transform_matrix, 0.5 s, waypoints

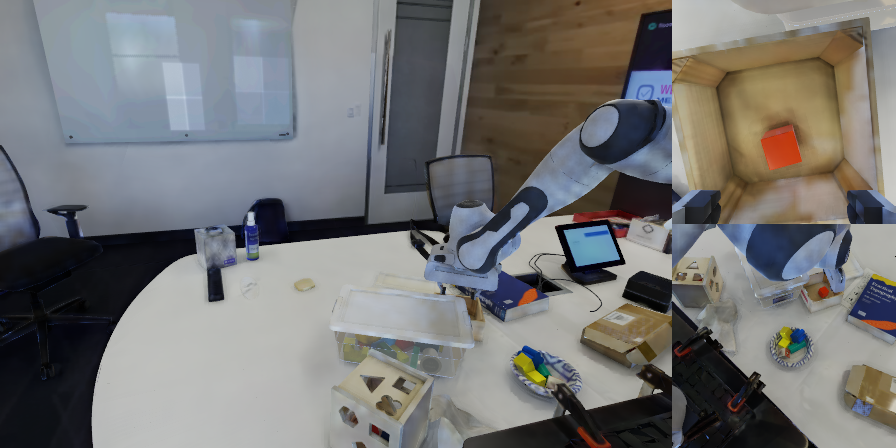R 679 -34 89, 7 -8 -99, 60 80 -3, 71. Camera -147 603 660, 89 -28 -35, -29 -96 2
matrix: -0.796 0.602 0.069 0.679 0.596 0.798 -0.084 -0.034 -0.105 -0.025 -0.994 0.089; gripper: 0.071

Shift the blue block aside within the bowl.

matrix: -0.281 0.955 -0.097 0.525 0.960 0.278 -0.039 -0.066 -0.011 -0.104 -0.995 0.115; gripper: 0.070
